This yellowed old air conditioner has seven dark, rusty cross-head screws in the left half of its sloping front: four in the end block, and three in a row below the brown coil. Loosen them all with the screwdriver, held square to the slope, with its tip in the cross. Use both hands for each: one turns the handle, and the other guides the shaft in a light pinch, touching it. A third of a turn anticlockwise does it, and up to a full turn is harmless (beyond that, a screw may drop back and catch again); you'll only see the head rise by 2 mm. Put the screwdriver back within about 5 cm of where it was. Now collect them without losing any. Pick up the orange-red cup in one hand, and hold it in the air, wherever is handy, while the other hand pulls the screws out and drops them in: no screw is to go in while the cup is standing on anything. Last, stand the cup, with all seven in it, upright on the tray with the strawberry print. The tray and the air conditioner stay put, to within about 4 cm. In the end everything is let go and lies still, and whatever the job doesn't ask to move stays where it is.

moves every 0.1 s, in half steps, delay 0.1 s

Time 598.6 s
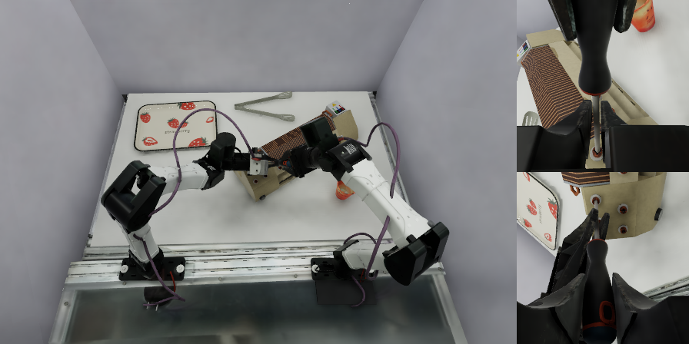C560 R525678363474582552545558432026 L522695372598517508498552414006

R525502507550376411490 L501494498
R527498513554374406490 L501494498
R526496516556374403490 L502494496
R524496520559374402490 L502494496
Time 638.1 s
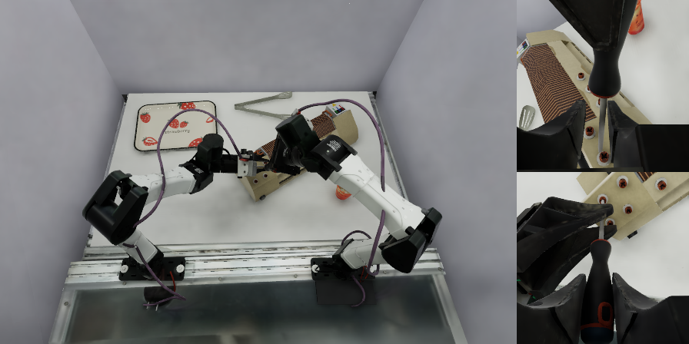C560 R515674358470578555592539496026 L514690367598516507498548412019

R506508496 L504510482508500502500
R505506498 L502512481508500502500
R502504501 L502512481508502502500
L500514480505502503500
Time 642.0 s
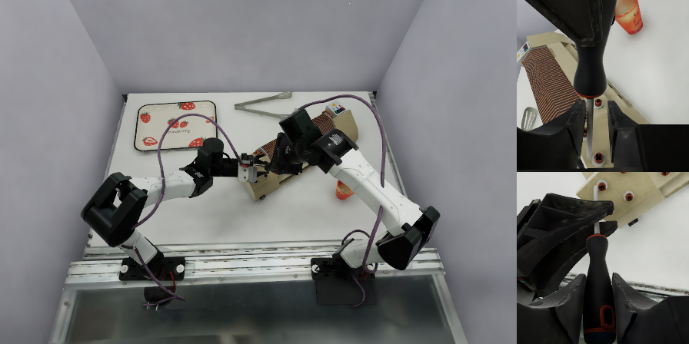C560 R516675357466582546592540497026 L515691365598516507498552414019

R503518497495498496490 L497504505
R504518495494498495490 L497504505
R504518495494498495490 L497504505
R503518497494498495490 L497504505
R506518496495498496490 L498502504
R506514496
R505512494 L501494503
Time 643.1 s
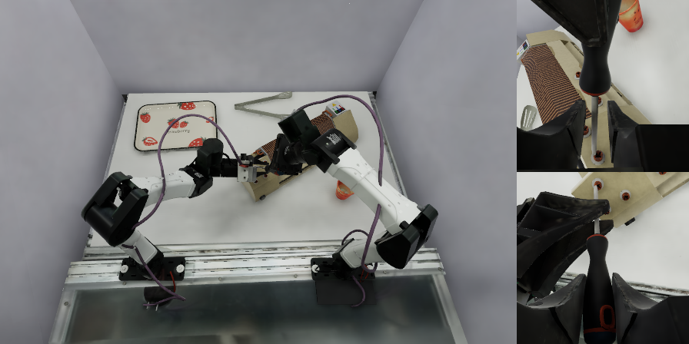C560 R516677357467583545592538497026 L514692365598516507498552414019

hold
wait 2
R501502498 L500500500500500500495
R500504500 L500504500500500500495
R500506500 L499506502500500500495
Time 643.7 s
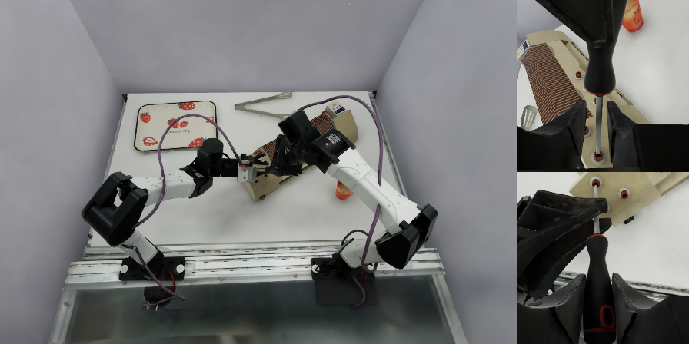C560 R516677356467584544593538497026 L514692365598516507498552414016

R499504502500500500490 L498506504
R499504502 L497504505
R497504503 L497504505
R496506505 L497502505
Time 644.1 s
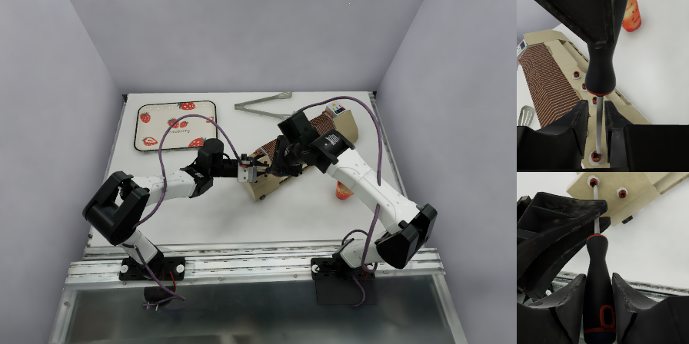C560 R516678356468584544593537496026 L514693365598516507497551414013

R495506506 L496502505
R495506506 L496502505
R494506508 L496502505
R494506508 L496502505
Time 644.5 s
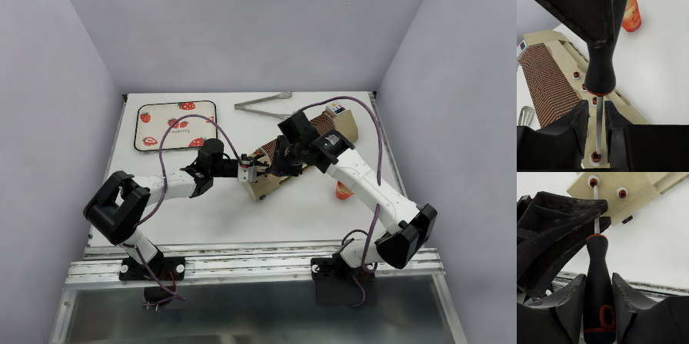C560 R516678356468584544593537496026 L514693365598516507497551414013

R494506508 L496502505
R494506508 L498502504
R494506508 L498500504
R494506508
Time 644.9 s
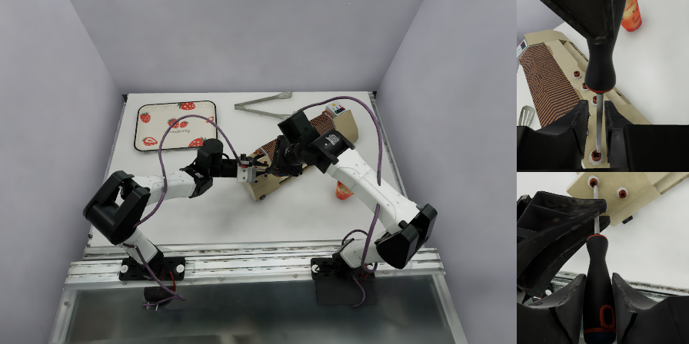C560 R516678356468584544593538496026 L514693366598516507497551414013

R495504506
R495504506
R495504506
R495504506
R495502506 L499500502502498501495
R494500504 L499500502502498501495
R494498504 L499498502502498501495
R495496502 L498494504503496499495
R495496502 L498494504503496499495
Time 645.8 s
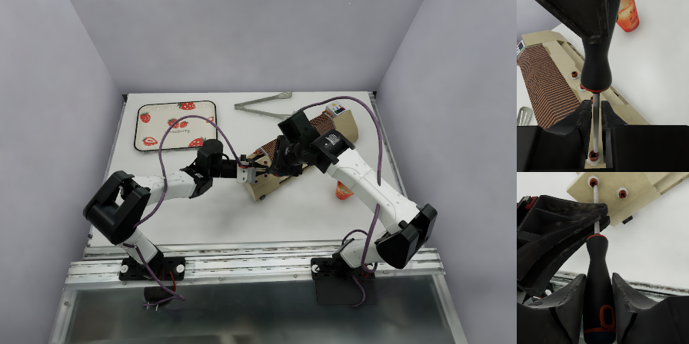C560 R516678356468584544593538496026 L514694365599516506496551414007

R495496502 L498494504502496501495
R495496502 L498494504500496500508
R495496502 L498494504
R495496502 L498496504
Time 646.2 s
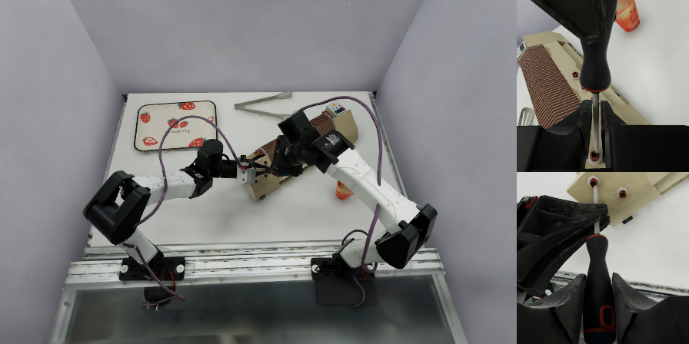C560 R516678356468584544593538496026 L514694365599516505496552415006

R495496502 L498496504
R495496502 L498496504
R495496502 L498494504
R495496502 L498496504
R495496502 L498496504
R495496502 L498496504
R495496502 L498496504
R495496502 L499496502
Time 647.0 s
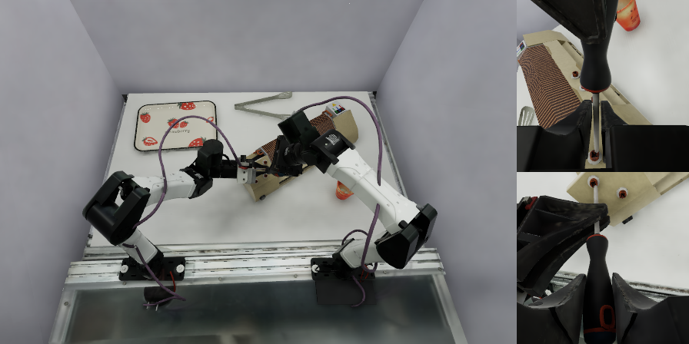C560 R516678356468584544593538496026 L514694365598516506497552415006

R495496502 L499496502
R495496502 L499496502
R495496502 L499496502
R495496502 L499496502
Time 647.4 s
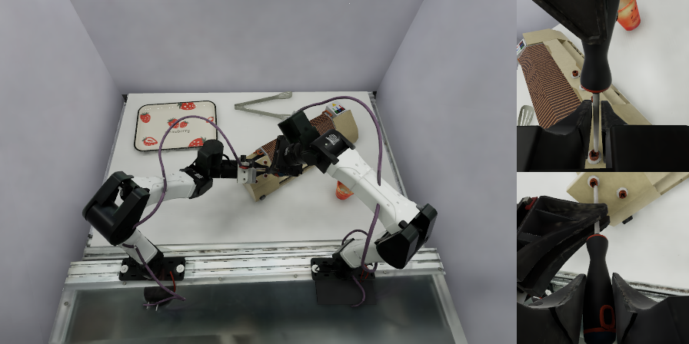C560 R516678356468584544593538497026 L514694365598517507497551414007

R495496502 L499496502
R495496502 L499496502
R495496502 L499496502
R495496502 L499496502
R495496502 L499496502
R497496503 L499496502
R495496502 L499496502
R495496502
R495496502 L499496502
R495496502
R495496502
R495496502 L499496502
R497496503
R497496501
R497496501
R498496499
R498496499
R498496499
R498496499
R498496499
R498496499
R498496499
R498496499
R498496499
R498496499
R498496499
R498496499
R498496499
R499492497
R500490496
R501488494
R501486494
R503488493 L503500499500502500508
R508490488 L508502493
R508490488 L508502493
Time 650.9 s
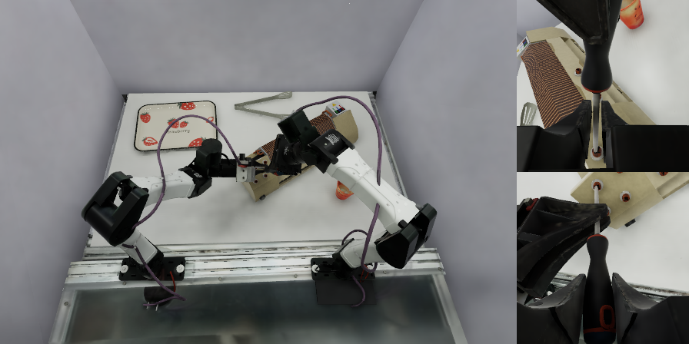C560 R516678357467583545592539497026 L513693366598516508498552414007

R506490487 L507500494
R505492489 L507502494
R504496491 L507502494
R505498494 L505502494
R504500495 L505500494
R504500495 L505500494
R504500495 L505500494
R504500495 L504500495
R504500495 L504502495
R504500495 L504500495
R504500495 L504500495
R504500495 L504500495
R504500495 L504500495
R504500495 L503502497
R504502495
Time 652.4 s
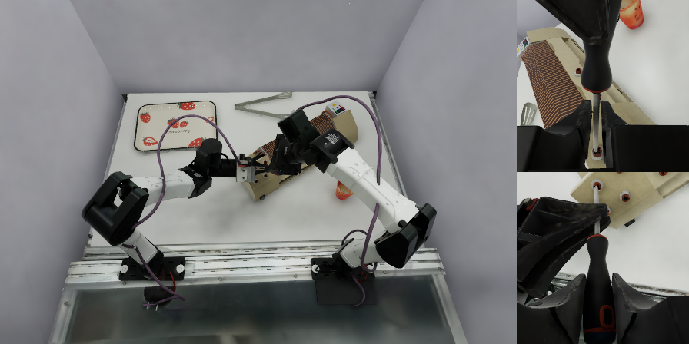C560 R516678357467583545592538497026 L513693366598516508499552414007

R504502495
R504502495
R504502495
R503502497
R503502497
R502502496
R502502496
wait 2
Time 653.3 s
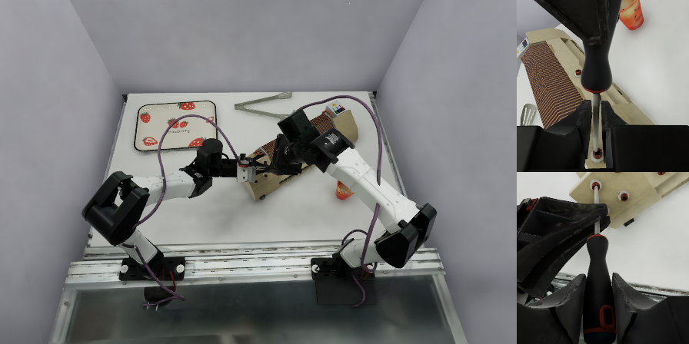C560 R516678357468584544592538496026 L514693366598516508498552414007

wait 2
L499500497
R497500497 L497502497
R497500497 L497502497
R497502497 L497502497
R497502497 L497502497
R496504498 L496504498
R496506498 L496506500
R496508500 L496508500
R496510500 L496508500
R495512502 L496508500
R495512502 L496508500
R495510502 L496508500
R495512502 L496508500
R495512502 L496508500
R495510502 L496508500
R495508502 L496506500
R497506503 L497504501
R497506501
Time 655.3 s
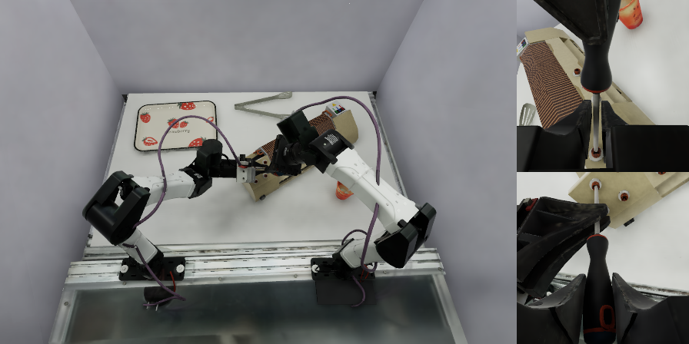C560 R516678357468584544592538496026 L513694366598516508498552414007

R497504501
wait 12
L501500498500500500504
L501500498
L501500498
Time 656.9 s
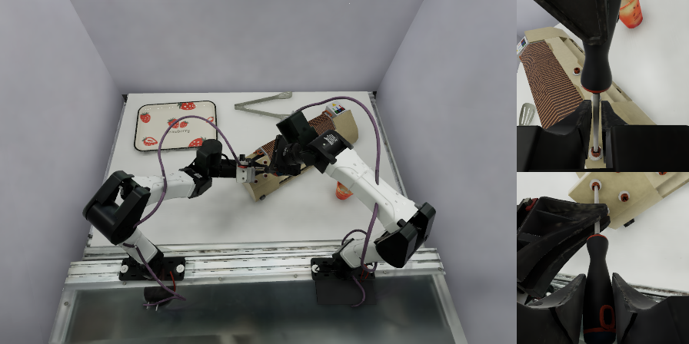C560 R515679357468584544592538496026 L513694366598516507498552414007

L501500498
L501500498
L500500500
hold
L500500500
hold
L498500499500500500508
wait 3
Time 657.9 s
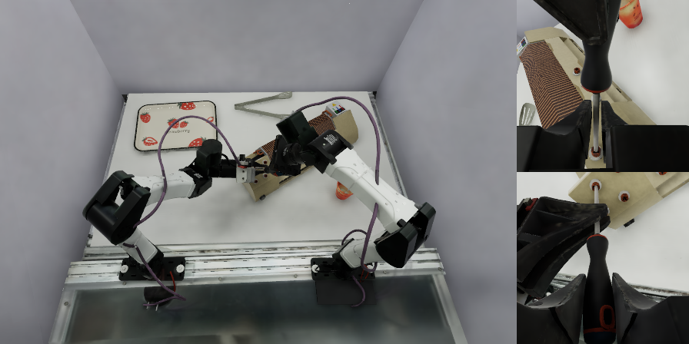C560 R515679357468584544593538496026 L513694366598516507498552415007

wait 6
R499504502
hold
hold
R499504502506486492490
R500504500513470482490
R502504501525444465490
R501502503533424452490
R502500505541404440490
R504496506545392431490
